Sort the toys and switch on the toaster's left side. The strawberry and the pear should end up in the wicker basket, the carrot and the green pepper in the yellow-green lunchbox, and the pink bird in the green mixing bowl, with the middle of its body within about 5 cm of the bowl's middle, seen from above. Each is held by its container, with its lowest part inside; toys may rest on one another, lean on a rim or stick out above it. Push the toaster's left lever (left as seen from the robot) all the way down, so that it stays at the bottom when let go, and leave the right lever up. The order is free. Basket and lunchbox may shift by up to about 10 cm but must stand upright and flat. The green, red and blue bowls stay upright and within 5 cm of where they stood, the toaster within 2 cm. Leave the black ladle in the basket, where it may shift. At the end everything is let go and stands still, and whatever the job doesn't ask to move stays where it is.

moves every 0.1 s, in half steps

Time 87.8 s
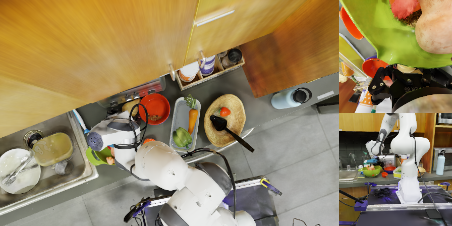C588 R458854265524591534406512533081e519716198

R484536520
R483532517
R483528515
R483526515
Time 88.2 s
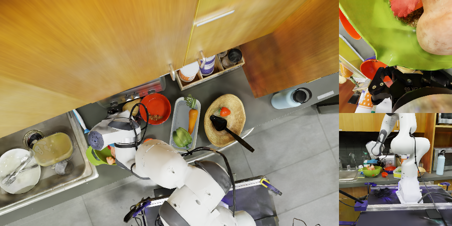C588 R458856265524591534406512533081e518717200

R483524517
R483524513
R486520510
R491512505
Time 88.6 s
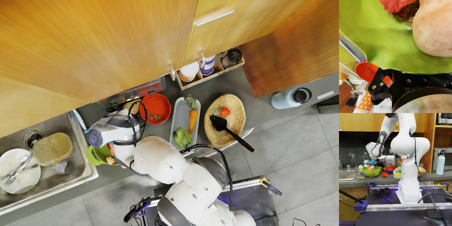C588 R456859267523591534407511534081e517720202

R496502501500500500460
R502494500500500500460
R504490499502500498460
R507490497502500498460
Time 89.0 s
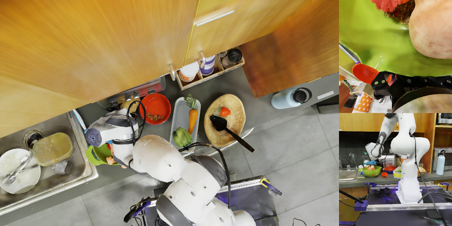C588 R455860267523591534407511534060e516721203

R507492497500500498460
R509492497500500498460
R509492497500500498460
R509492497
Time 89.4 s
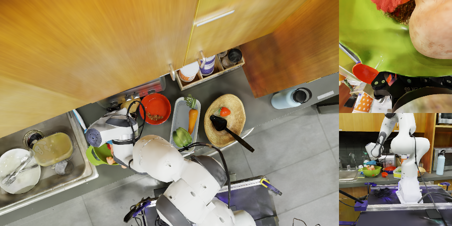C588 R455860267523591534407511534060e516721203

R507492497
R507492497
R505492497
R505492497
R505494497
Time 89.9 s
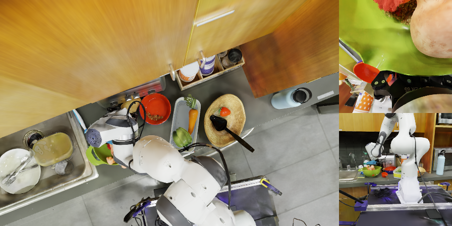C588 R455859267524591534407511534060e516720202

R503496496
hold
hold
hold
